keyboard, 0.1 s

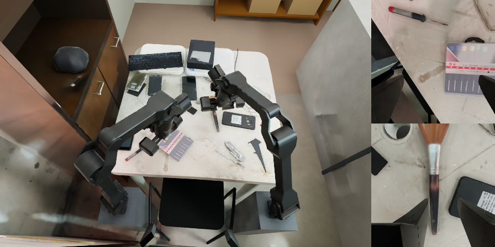R 156 786 528, -2 98 19, 99 -1 13, 32. L -96 729 339, -18 98 -1, 56 11 82, 86. Camera 866, 0 87 50, 100 0 0

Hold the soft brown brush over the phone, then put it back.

R> d5 r10 s3 z2
